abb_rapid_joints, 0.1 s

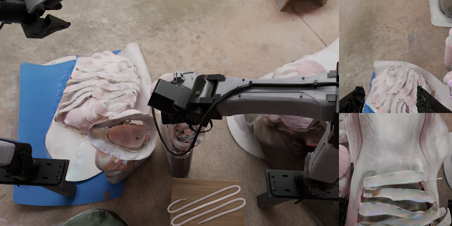R joints 74 106 78 -48 28 59, 185 -46 451, 51 7 -86, 18 -98 2, 94. L joints -10 71 78 -51 25 48, 316 272 658, 57 -53 -63, -81 -46 -35, 52. Camera -161 -20 1085, 46 2 -89, 5 -100 0
T_ROB_R: MoveAbsJ [73.9,105.9,78.2,-47.8,27.8,59.3], vmax, fine, tool0;
T_ROB_R: g_MoveTo 94.0;
T_ROB_L: MoveAbsJ [-10.0,70.9,78.4,-50.8,25.1,48.0], vmax, fine, tool0;
T_ROB_L: g_MoveTo 51.6;

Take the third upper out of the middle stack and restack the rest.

T_ROB_L: g_MoveTo 50.3;
